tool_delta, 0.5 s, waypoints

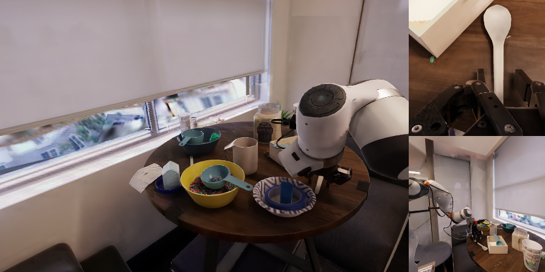R 294 381 528, 31 82 48, 84 0 -55, 40. Camera 400, -3 38 92, 100 8 0

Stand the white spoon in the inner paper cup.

R500500500500501500460
